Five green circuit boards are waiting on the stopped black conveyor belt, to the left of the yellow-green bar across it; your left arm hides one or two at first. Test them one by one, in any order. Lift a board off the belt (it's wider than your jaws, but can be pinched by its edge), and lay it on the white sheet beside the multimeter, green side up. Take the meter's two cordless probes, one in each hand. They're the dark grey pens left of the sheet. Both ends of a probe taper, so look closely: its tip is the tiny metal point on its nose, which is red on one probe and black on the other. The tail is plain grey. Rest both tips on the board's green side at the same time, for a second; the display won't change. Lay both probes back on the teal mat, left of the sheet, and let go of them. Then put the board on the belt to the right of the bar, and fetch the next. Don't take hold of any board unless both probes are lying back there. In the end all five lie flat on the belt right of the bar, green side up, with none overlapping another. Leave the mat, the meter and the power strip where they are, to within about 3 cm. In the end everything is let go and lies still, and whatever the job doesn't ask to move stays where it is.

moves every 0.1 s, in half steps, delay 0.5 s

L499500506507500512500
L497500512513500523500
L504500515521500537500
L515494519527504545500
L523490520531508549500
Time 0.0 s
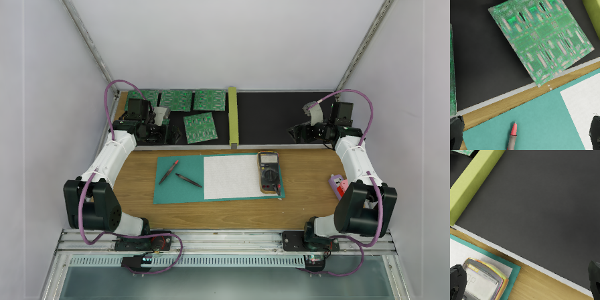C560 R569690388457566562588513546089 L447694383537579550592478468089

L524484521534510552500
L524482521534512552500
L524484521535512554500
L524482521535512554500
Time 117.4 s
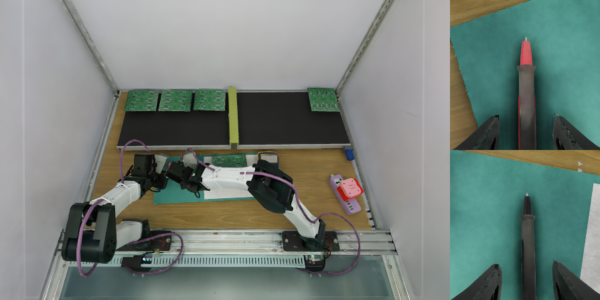C560 R466730356483582555596501528037 L436734358516583553596499473037

R542398495524472453509 L476404531511522537509
R537378502529468457505 L471386548520524538509
R528378503530470467508 L472398555521524537509
R519386505530472474506 L475412558523522535500
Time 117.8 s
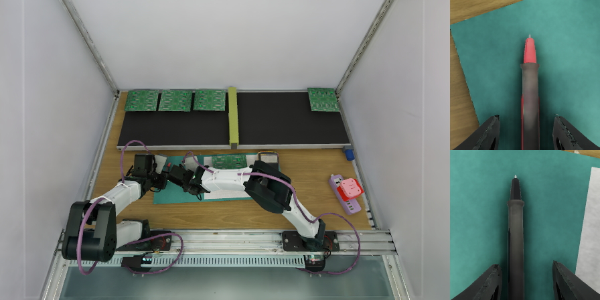C560 R469734355488583555596494529038 L435735357513584552596501473037

R517402505527474479500 L476426560523520533500
R522422503527476476506 L472430568523518533505
R529434498527476473505 L469426583529520533505
R524442499524478479500 L473430579529518531500
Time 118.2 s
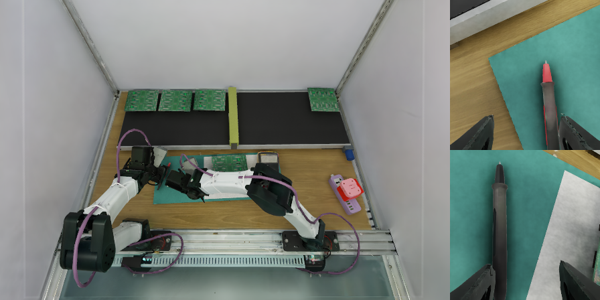C560 R474729353499579561588471539047 L432722363506581558593517467046

R525444496525476477505 L471430586532520534505
R529442495527476476505 L469432593534522537505
R523446500524480481500 L473440579529518531500
R525446496524480479506 L470438585532520534505
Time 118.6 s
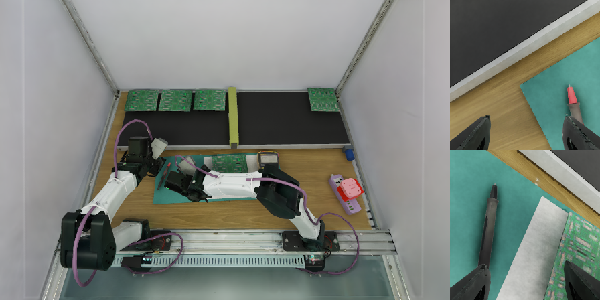C560 R476719352499572570579457544055 L429715370501576565586532460052

R528448496527478476506 L471434589532524538505
R538450490529474469508 L464430602535526544508
R541450488531472465505 L460428611537528547505
R538446490532472467508 L460426611538530549508
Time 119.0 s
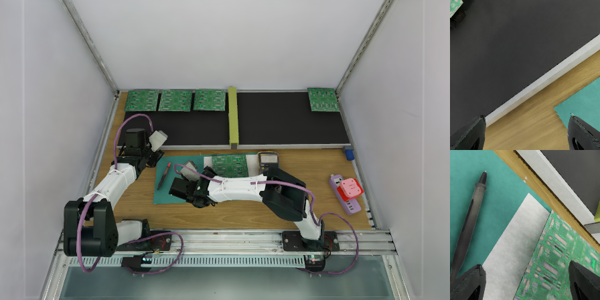C560 R481717351501565576567443548060 L426711380498570571577547456058

R537446492534472468505 L461426609538532552505
R537446492534474468508 L463426608538532552508
R534446491535474470505 L466426608538534552505
R527446492536474474509 L464426607538534552508
